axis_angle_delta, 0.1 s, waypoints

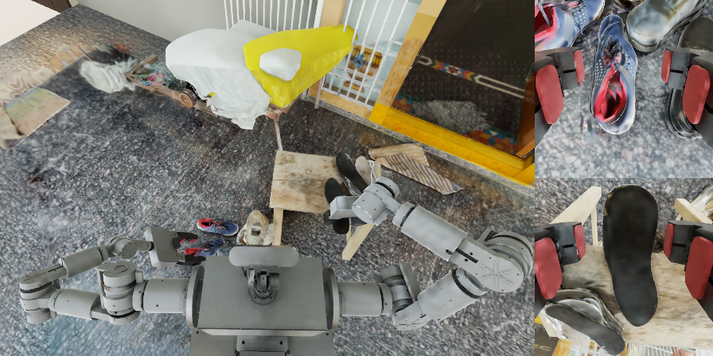R 320 -315 530, 23 -2 -97, 0 100 -2, 106. L 320 344 123, 22 -53 -82, -92 -39 0, 106. Camera -144 1 1586, 53 -1 -85, 1 -100 2

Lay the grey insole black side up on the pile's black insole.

right position: 0.0 0.4 -1.2; rotation: 0.26 0.49 0.83 0.5
left position: 0.0 0.0 0.0; rotation: 0.22 -0.87 -0.43 0.4
